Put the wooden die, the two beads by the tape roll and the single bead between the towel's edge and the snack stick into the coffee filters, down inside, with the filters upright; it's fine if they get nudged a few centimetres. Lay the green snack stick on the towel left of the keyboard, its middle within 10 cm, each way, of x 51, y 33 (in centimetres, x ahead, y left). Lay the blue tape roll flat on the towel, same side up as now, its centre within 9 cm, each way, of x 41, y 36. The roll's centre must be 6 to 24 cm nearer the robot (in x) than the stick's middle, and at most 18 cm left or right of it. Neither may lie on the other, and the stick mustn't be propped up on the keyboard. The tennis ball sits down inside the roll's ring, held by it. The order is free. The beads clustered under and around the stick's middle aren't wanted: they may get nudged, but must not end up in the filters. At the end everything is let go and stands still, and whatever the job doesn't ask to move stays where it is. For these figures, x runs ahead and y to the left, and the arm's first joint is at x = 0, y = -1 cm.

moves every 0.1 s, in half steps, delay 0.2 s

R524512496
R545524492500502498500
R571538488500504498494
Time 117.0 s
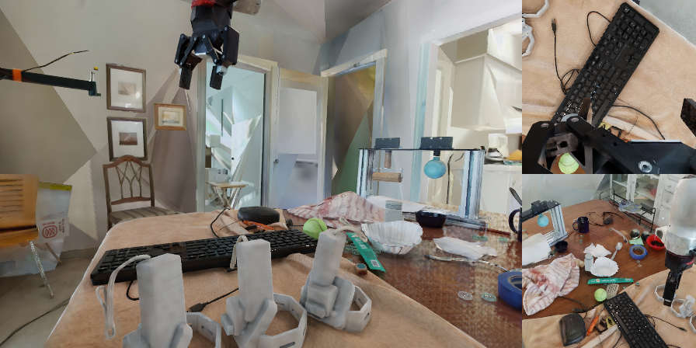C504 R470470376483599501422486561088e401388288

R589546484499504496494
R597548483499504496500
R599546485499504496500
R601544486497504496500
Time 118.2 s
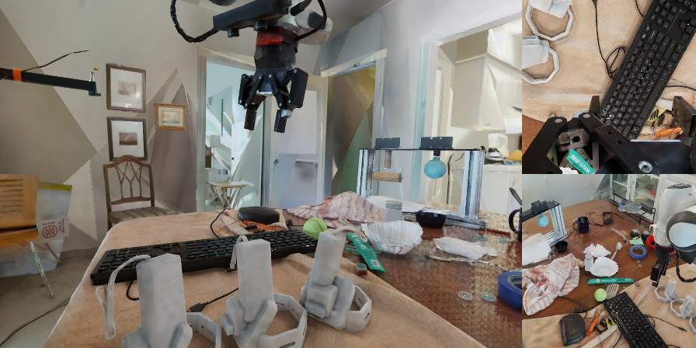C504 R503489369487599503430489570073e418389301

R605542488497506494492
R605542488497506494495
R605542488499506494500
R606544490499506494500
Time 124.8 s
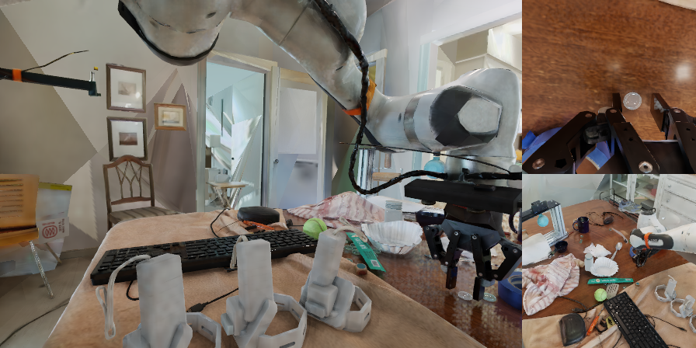C504 R587553354497600499451499587035e478452323

R511518502
R500500500500500500500
hold
hold
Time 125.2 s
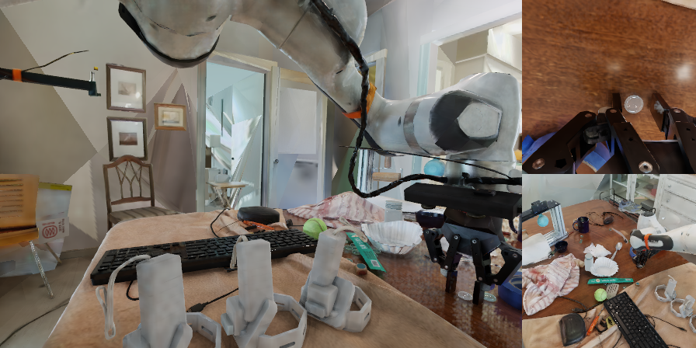C504 R587555354497600499451499587035e478453323

hold
R500500500500500500466
R500500500500500500466
R500502498500500500470
R500502498500500500480
R500502498500500500483
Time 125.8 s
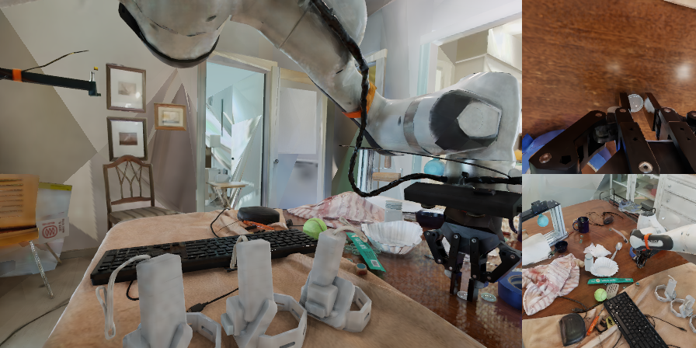C504 R587554354497600500451499587019e478453323

R500502498500500500483
R500502498500500500483
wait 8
R498476502
R499452504
R497422509
R496396513502500498490
R493386528503500493490
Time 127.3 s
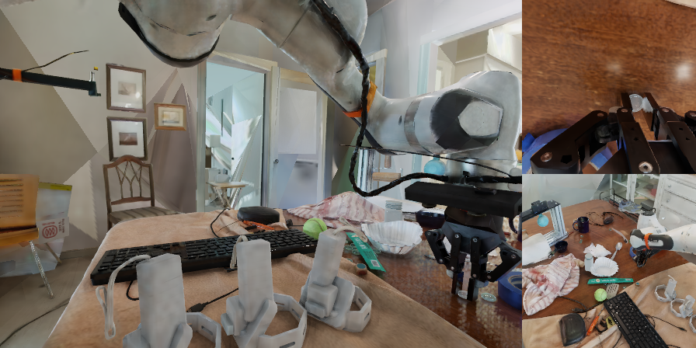C504 R588553354497600500451499587018e478452323

R487386541503500493490
R474408561503500493490
R468428575503502491490
R468454585503504491490
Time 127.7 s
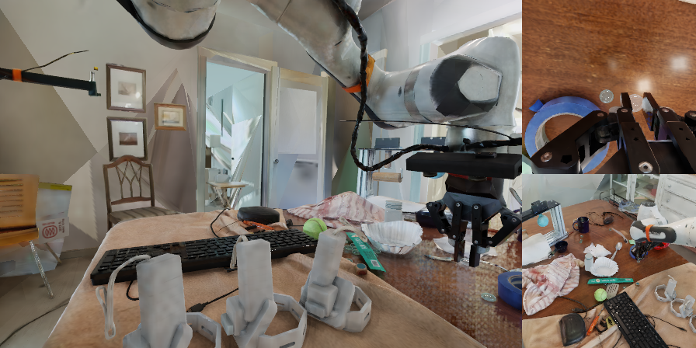C504 R590540358501600503450498586018e476446323

R472470592504506487490
R478480593503506485490
R482486593505506485490
R484486592505508485490
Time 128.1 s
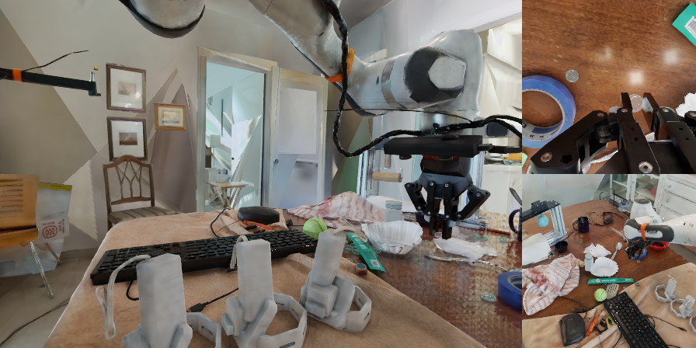C504 R586534372505600505448498585018e473442327

R486484592505508485490
R488488592505508485490
R490494593505506485490
R493512589503506485490
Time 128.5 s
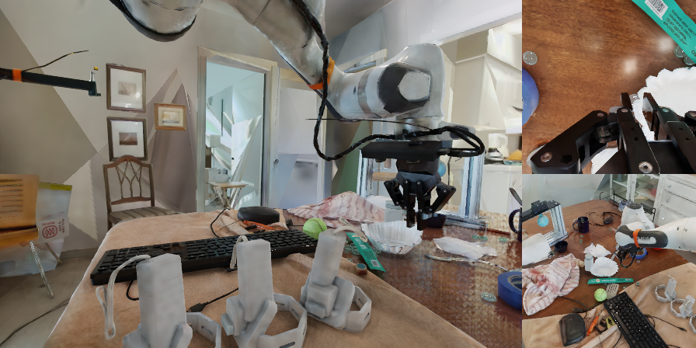C504 R584534386510599508448498586018e470441332

R496528580503506485490
R504526558502506487490
R509532541502506489490
R515532530501506492490
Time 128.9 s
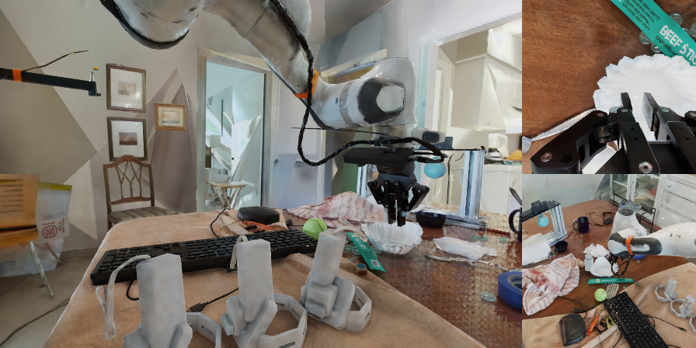C504 R580536399514598511448498586018e469443336

R516530524501506492490
R516522524501506492490
R516518522501506492490
R514512520501506492490
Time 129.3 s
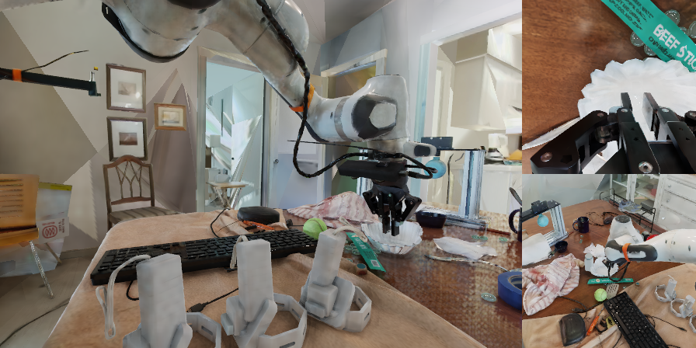C504 R580543402515598511449498586018e469448338

R513510518501504492490
R513508516501504492490
R513506516501504492490
R513506516501504492490
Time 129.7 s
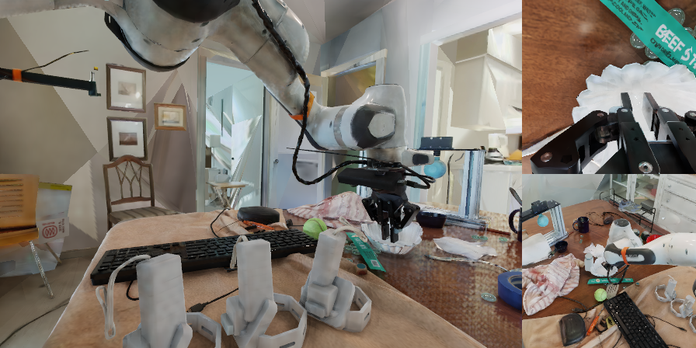C504 R580547403515598511449498586018e469451339

R513506516501504492490
R513502516501504492517
R513496514501506494517
R513492514501506494517
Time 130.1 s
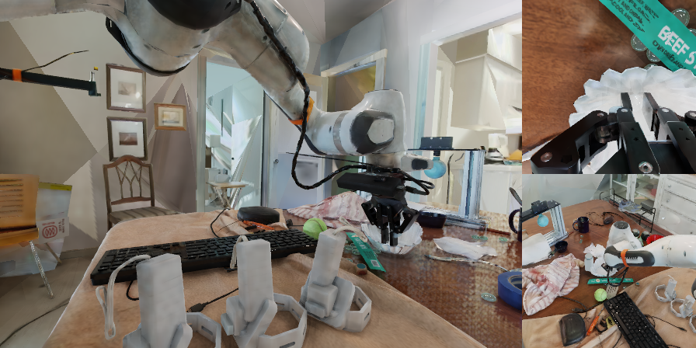C504 R580550403516598511449499586018e470452339

R513488514501506494507
R510488512501504494500
R510490510501504494500
R508492509499504494500
